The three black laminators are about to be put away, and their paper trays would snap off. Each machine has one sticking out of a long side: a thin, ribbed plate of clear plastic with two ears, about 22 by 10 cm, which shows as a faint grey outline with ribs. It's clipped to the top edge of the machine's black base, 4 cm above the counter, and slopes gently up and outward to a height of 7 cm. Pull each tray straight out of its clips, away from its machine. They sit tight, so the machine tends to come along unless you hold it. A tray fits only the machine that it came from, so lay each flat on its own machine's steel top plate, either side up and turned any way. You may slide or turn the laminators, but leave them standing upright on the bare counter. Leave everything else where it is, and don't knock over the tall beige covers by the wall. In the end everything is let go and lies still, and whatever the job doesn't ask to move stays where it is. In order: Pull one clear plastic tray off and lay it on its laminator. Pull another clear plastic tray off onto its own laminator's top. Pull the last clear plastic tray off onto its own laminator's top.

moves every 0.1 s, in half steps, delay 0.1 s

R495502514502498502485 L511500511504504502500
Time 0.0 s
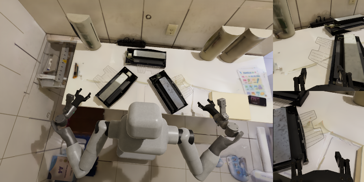C573 R626744307475556579596502528072e602738195 L408748327541528587591496458073e421733200

R488506527504496502485 L523502519508508504500
R472512560510490505490e527498518 L554502543517520509500
R461518586514486507500e540502532 L578502563525528514500
R448528603513482509500 L600502578529534516500
R439524617515482509500 L609504583531536520500
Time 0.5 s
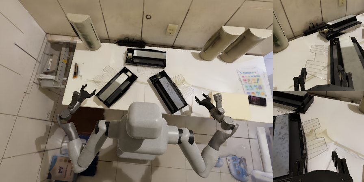C573 R620747321468549581594503535058e607739200 L420749336552520583583511445073e416737207

R433520620515484509500 L615502583533538522500
R427518620516484507500 L617500581533538522500
R423516618514486503500 L620500577533536526500
R421514614512490501500 L622500573532536528500
R422510606508492498500 L618498567530534528500
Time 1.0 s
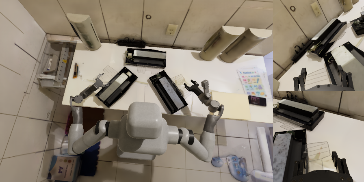C573 R604753351456537582589502546058e616746220 L448750357573512567556546431073e403744230

R424508600506492498500 L612498563528532530500
R424504594506492496500 L599498552524530529500
R424502592506494494500 L587496545520528527500
R418500593505494490500 L582498541520526527500
R414502595503496488500 L582498539520526529500
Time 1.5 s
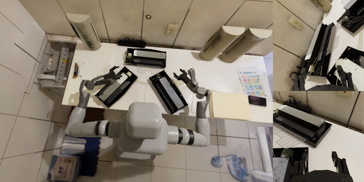C573 R585756375454535581586497550058e618751243 L474751370584520550522571433073e397743259

R406498599501496486500 L584498537520528533500
R400498600499494484500 L586498539522532537500
R398496602499494476500 L582500535522534539500
R398498600498494470500 L578504531522532541500
R405504588496494466500 L571508524519532543500
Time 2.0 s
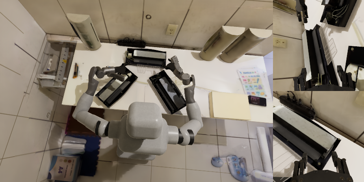C573 R563759399458544579583482553058e610752271 L494754378585543532478582447073e405744285

R415512579496494462500 L565508518517532545500
R443516555498496470500 L553510515517530545500
R464514534497496480500 L547512511515530547500e535440578
R489510515499500490500 L538514504515528549500e530432572
R496502506 L528516504517526551500
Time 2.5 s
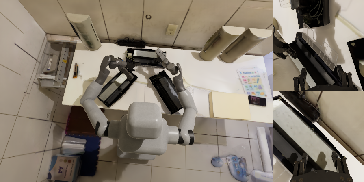C573 R548762413468556577574464557058e601745291 L507759382567572519434569470073e418736306

L526520498515526551500
L524518495513526551500
L518520499515524553500e533394554
L512522501515524555500
L508524502515522553500
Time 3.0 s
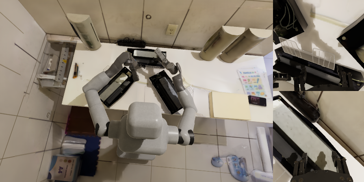C573 R548762414468556577574464557058e600745292 L512765381532593518406534495073e428718320

L508524504515520551500
L504520504512514539500e559424522
L502512504506508526500e545444513
L496504506503504514500
hold
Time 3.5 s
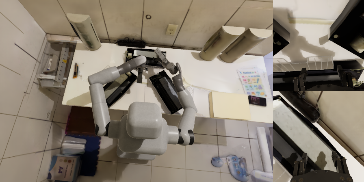C573 R548762414468556577574464557058e600745292 L514770381504597524400501509073e440701326

hold
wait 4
R500506498 L501508490
R502514496 L501516480
R504524494500498500500 L499528476
R506530492 L499536478e498480498
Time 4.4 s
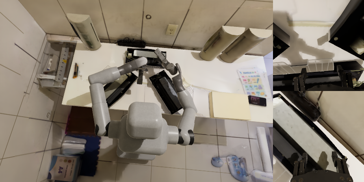C573 R548764413468556577574464557058e600746291 L514771379502597524400500510073e441700327

R508532494 L500536492e506472500
R506528498 L495526514
R506520500 L499522518
R506524498 L501520514
R506528498 L502514508e516472501
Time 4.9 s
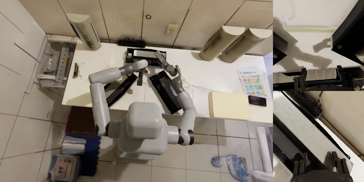C573 R548769413468554577573463557058e601747289 L515778379502597524400500510073e442698327

R506532496 L500510504e516462499
R506530494494500500500 L496498508504500502460
R506530492492500500500 L498500504502498502460
R507530490492500500500 L500500500502500500460
R507530490492502500500 L500500502502500500460
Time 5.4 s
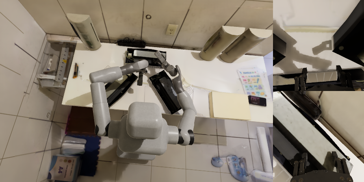C573 R548769414467553578573462557058e600748289 L515780380502597524400500510069e444694327

R507530490492502500500 L500500502500500500460
R506530494492502500500 L500498496
R506530498492500498500 L498496492
R508530502494500498500 L499496486
R508530502494502500500 L497494482e498472496
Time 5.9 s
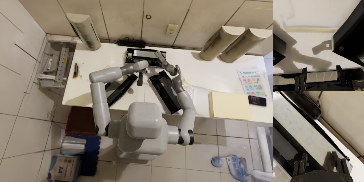C573 R548769415467554578573463557058e600747290 L515780380502597525400500509069e444693327

R510530501494502500500 L499494476e498466494
R512530497492502498500 L500494472
R516530495492504498500 L500496472
R516530495494504498500 L499496478
R516530495494504498500 L497496488e500476494
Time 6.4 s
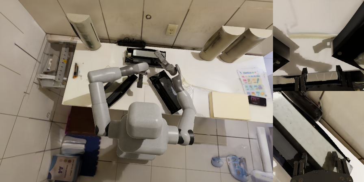C573 R547769415466553577573463558059e599747290 L514778375502597524400500510069e443688326

R514530495494504498500 L499496488e504472494
R515528489494504498500 L496496496
R513526483492504498500
R513526485492502498500
R509526488494500498500 Le504490498
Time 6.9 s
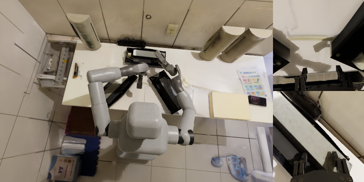C573 R548769415467554578574463557059e600747290 L514778373502597524400500510069e443685325

R509526490 Le504490498
R509526490494502500500
R509526490494502500500
R506526492494500500500
R506526492494500500500
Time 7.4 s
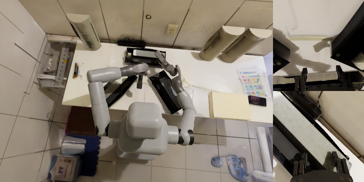C573 R548769414467554578573463557059e600748290 L514778373502597525400500510069e444684325

R506526492494502500500
R506526492494502500500
R506526492492502500500
R507526490492500498500
R505512490494500498500
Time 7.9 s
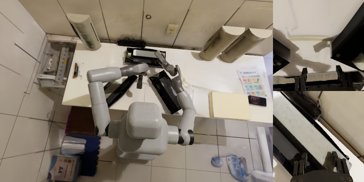C573 R548769415467554578574463557059e600747290 L514778373502597524400500510069e444684325

R503498488494500500500
R505458486490502503500 L500484498
R507420486487502509500 L500470498502500500490
R517394485487500517500 L501442510516502497490e487458483
R529398480483502521500 L503422518530502494490e475448476
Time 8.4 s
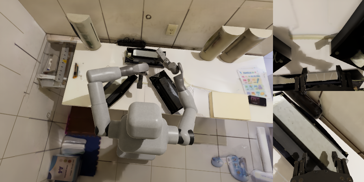C573 R549761411465560572575472560058e602744291 L514774373502596526400500510069e443682324

R549416451481504521500 L501434542528502496490
R553428425483502521500 L504462560520504497490
R555452415485502517500 L506484599514502499490
R549468417489502513500 L509500623512500499490
R536480438494500508500 L507510625510498499490
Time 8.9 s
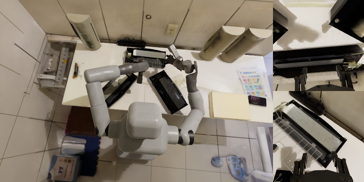C573 R560744395455564563579496561058e612738288 L516762389507589545401501513068e444677323

R524488459496500504500e550468465 L507514613508498498490e545558523
R513494483e535472480 L505526578e533556518
R508496496 L505542542
R500496500 L503536516
R500496500 L498528506
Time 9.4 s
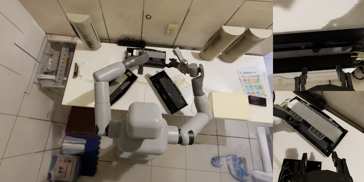C573 R564743388454565561580500561058e620735281 L518768409507587549401501513068e453687327

R500496500 L496516502
R500496500e508492498 L498508500
hold
hold
hold
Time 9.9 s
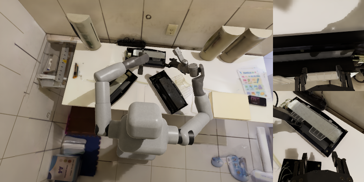C573 R564742388454565561580500561058e621734281 L518770410507587549401501512068e453689327

hold
hold
hold
hold
hold
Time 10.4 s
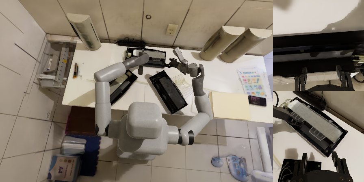C573 R564742388454564561579500561058e621734281 L518770410507587549401501512068e453689327

L498502500500500500514
L498502500500500500505
hold
L500496502
L500494502
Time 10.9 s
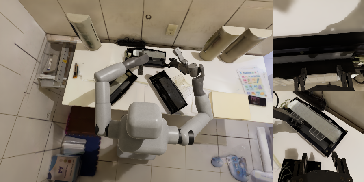C573 R564742388454564561579500561058e621734281 L518771410507587549401501512072e453689327

L500496502
R490502497500496502500 L498486494
R480504497502492504500 L499478484
R456510491506482508500 L499456478
R439516488507474512500 L500440474
R417526481507470514500 L485438481498498494500
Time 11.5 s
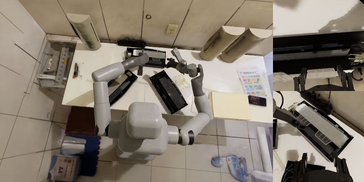C573 R557742387445560558573500568058e621735281 L517766406507587549401501512072e449686326

R401526480505468514500e487510511 L471448484497494488500
R389526473501466512500e477510523 L431468486493488482500e409502481
R391520475501470510500 L405482482491484477500e385516473
R389516473499472510500 L379502481489478481500
R390518471496474508500 L375512475487478483500
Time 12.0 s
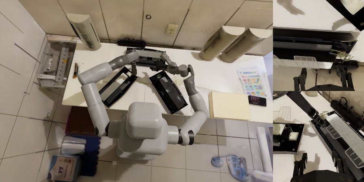C573 R532747381425550543551505586058e616737285 L501757402514588545401514502072e431684321

R390514471496476508500 L369514474489476489500
R390512469496476506500 L365516474488474493500
R390512467494476504500 L372518468488474495500e421534447
R390510467494476504500 L370518468488472497500e427538446
R390510465494476502500e432512538 L376518463488472499500
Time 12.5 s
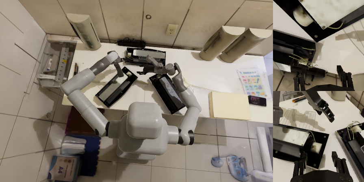C573 R505751373415548523532511594058e604740294 L468761395511592539405521478072e408688308

R392512466494478502500e428510536 L376514459488472501500
R390510463492480502500 L377512453490470501500
R392514464492480500500 L375512446490468501500
R394518464490478495500 L379512439492466502500
R396522464490478493500 L384510435492464502500
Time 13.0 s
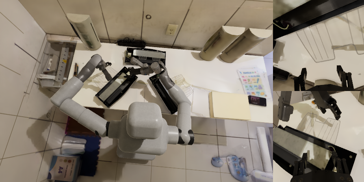C573 R478754364412548504513517598058e587740303 L436765383501595531414516452072e395693293

R411524473492482494500 L400514434494464504500
R427528478492484494500 L413516439494464504500
R455526487494488494500 L445514455496474504500
R470518492496492496500 L466512470498482504500
R488508499 L487506485498492502500
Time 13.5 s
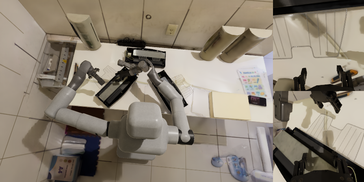C573 R460760359415552488501523597058e571735309 L415768369490596525431511429072e388697279

R496504500 L496502496
R500500500
hold
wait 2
R494512492 L502508498
R491524485 L504516496500504500500
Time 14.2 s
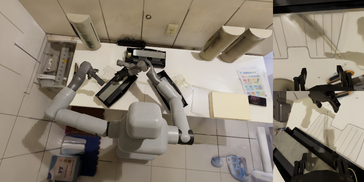C573 R459761359416552487500523597058e570735309 L414769368489596524433510427072e387697279

R487538481498500498500 L507530490
R487544481 L507538486
R495538488 L507536486498502500500
R504534494 L507530488
R510528499 L507524490
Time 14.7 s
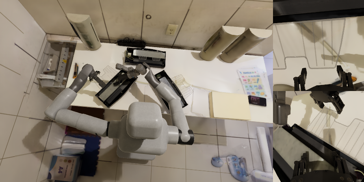C573 R457768355416553487500524597058e569738307 L415775366489596524431510429072e387698278

R516532499e520502497 L507522490
R520536499e522500499 L502514494
R522540499500502492500 L500508496
R518538501500502492500 L500504498500500500460
R516538501498504492500 L500504498500500500460
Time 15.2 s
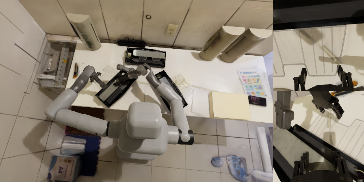C573 R457768354414550487498523597058e571738307 L417778365490597524431510429070e387699278

R516538501498504492500 L500504498500500500460
R516540501498504492500 L500504498500500500460
R516540501496502492500 L500502498500500500460
R518540499496502492500 L496500502
R522540497496502492500 L494500504
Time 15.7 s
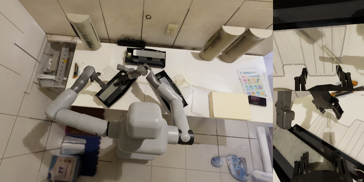C573 R458768354414550487498522597058e572738307 L416778365489596524430510429069e387699278

R524538495498502492500 L490498507
R524538493496504492500 L483496513
R522540495497504490500 L475492519e504486506
R520540497494502492500e514496501 L467488522502496504490e504484508
R518540497494502492500e512494503 L463486524504494506490
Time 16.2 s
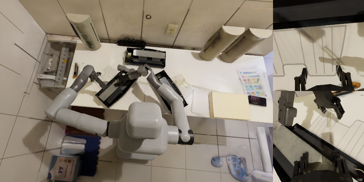C573 R458768354414550488499521598058e573739306 L417779366492597523429511431069e388698279

R520540497495502490495 L461486524504494506490
R520540497495502490495 L471488518
R518540499497502490500 L491490512
R514536503497502490500 L495492510
R510534507497502490500 L500494506
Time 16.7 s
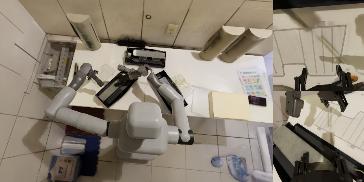C573 R459768353414550487498522598056e574738307 L411777369489597523430509429068e388696280

R510534507496502492500 L502494506
R510534507498504492500 L502494504
R512534507498504492500 L502494504
R512534507498504492500 L502494504
R512534505500504492500 L502496504
R512534505500504492500 L502496502
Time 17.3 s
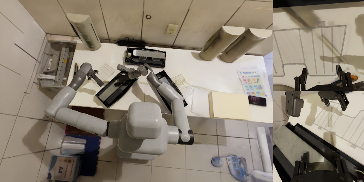C573 R458768354415550486498523597055e573737308 L411777370489597524430509429068e388696280

R512534505498504492500
R512534505498502492500
R512534505498502492500
R512534505500504492500
R512534505500504492500
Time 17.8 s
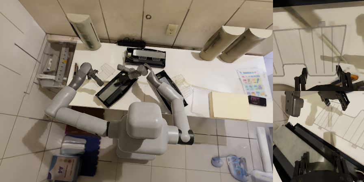C573 R458768354415550486498523597055e573737308 L411777370489596524430510429068e388696280

R514534505498504492500
R514534505498502492500
R514534505498502492500
R514534505498504492500
R514534505498504492500
